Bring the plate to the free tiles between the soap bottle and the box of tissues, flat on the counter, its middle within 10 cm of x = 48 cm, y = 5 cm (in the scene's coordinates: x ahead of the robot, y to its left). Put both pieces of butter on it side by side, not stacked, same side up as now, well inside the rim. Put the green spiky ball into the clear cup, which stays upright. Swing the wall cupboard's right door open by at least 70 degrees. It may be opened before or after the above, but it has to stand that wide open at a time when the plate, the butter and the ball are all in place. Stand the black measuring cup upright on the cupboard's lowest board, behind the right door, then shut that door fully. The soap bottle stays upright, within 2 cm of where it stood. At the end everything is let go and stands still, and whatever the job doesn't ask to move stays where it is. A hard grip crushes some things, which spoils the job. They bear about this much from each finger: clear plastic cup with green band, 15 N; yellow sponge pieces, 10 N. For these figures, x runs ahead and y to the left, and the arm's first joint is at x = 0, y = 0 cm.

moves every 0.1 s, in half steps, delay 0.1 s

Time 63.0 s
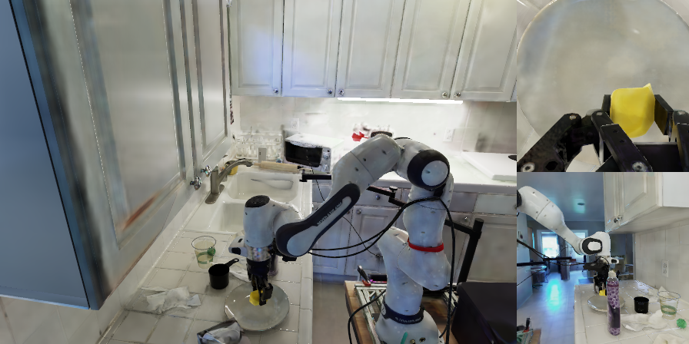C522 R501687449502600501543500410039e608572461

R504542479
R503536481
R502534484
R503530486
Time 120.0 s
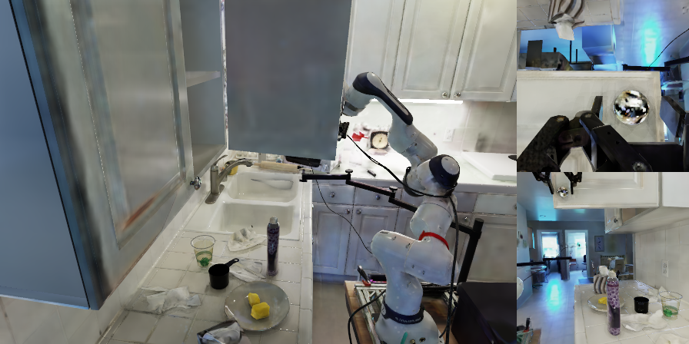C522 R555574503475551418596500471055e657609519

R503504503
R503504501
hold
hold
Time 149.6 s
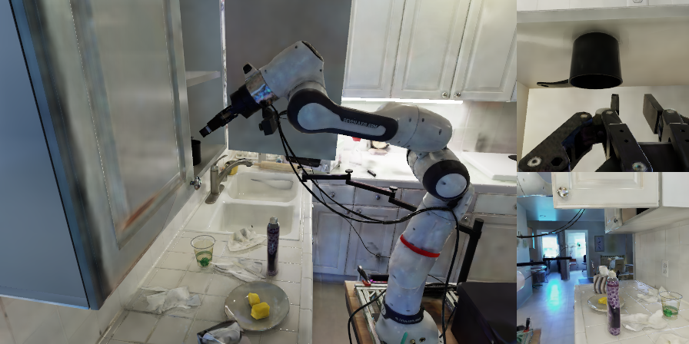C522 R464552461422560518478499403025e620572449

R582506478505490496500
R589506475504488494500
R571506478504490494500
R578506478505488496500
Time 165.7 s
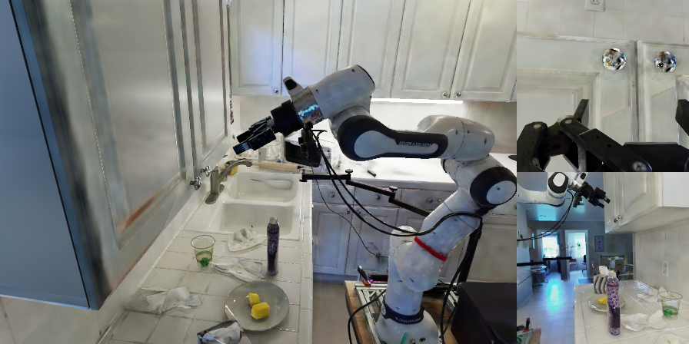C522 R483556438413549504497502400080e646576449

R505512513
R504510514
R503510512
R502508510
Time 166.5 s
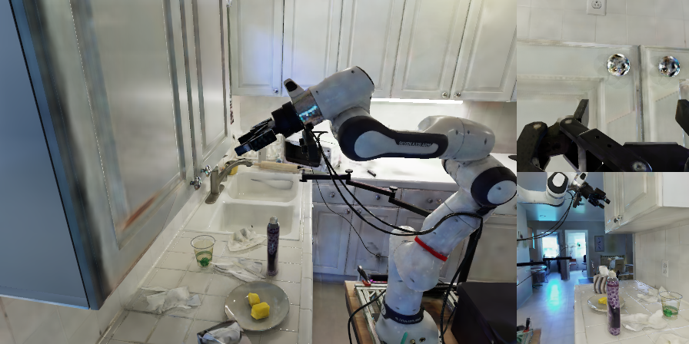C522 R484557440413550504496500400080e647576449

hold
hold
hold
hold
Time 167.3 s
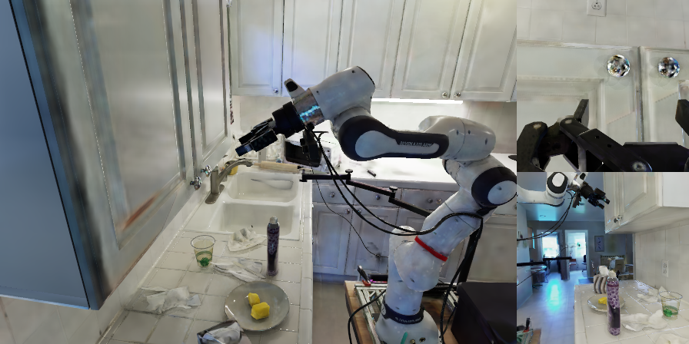C522 R485558440413550504496500400080e648576449

hold
hold
hold
hold
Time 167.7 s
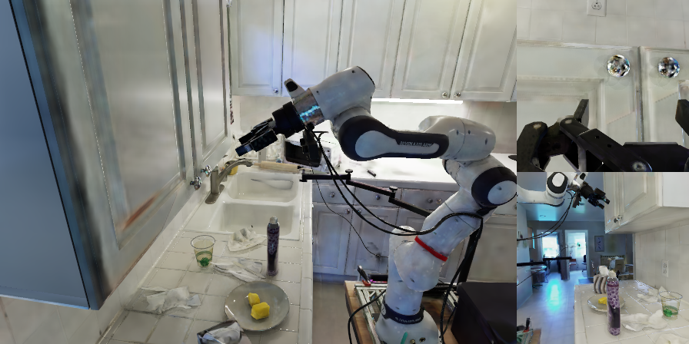C522 R485558440413550504496500400080e648576449

hold
hold
hold
hold
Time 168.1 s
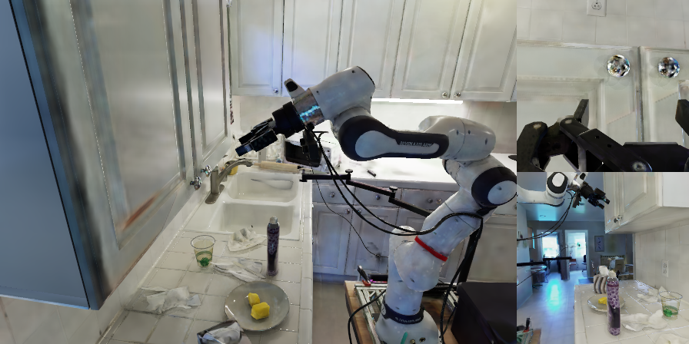C522 R485558440413550504496500400080e648576449

done
